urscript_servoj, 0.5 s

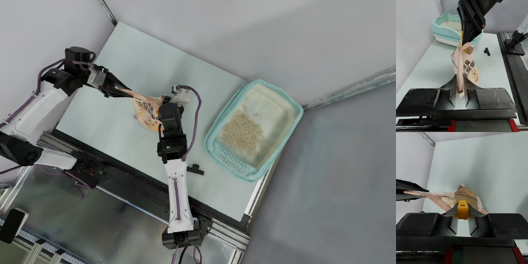R joints 33 107 98 -27 -6 29, 419 14 239, 62 53 -58, 31 -84 -44, 21. L joints 2 103 85 -35 76 51, 403 168 250, 19 -96 -18, -98 -19 0, 15. Camera 313 -176 907, 11 4 -99, 44 -90 1
servoj([0.5807, 1.8747, 1.7123, -0.4662, -0.1025, 0.5030]) # right
rq_move(193) # right
servoj([0.0367, 1.7922, 1.4821, -0.6022, 1.3301, 0.8948]) # left
rq_move(213) # left

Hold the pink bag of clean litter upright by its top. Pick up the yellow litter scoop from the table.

servoj([0.6033, 1.8625, 1.6880, -0.4542, -0.0237, 0.5747]) # right
rq_move(255) # right
servoj([0.0368, 1.7922, 1.4823, -0.6022, 1.3289, 0.8964]) # left
rq_move(255) # left
